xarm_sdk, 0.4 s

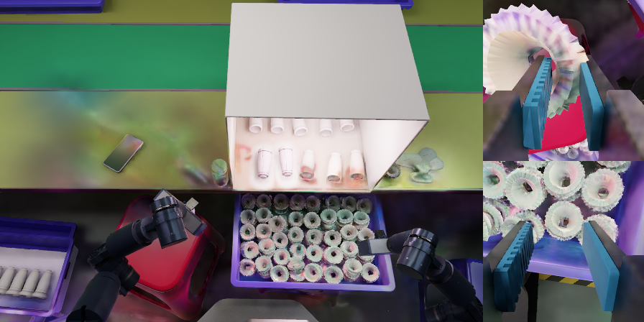R 354 -361 -21, 13 12 -99, 10 -99 -10, 30. L 440 238 48, 23 -5 -97, -62 -78 -10, 15. Camera 74 48 1158, 46 2 -89, 2 -100 -1
right.set_servo_cartesian([353.7, -361.4, -21.2, -174.0, -7.9, 4.7])
right.set_gripper_position(275)
left.set_servo_cartesian([439.6, 237.8, 48.1, -174.1, -12.1, -39.6])
left.set_gripper_position(141)

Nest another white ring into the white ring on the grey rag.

right.set_servo_cartesian([312.1, -314.5, -104.8, -174.7, -5.9, 25.1])
right.set_gripper_position(266)
left.set_servo_cartesian([523.3, 288.8, 84.2, -163.9, -7.9, -75.0])
left.set_gripper_position(0)
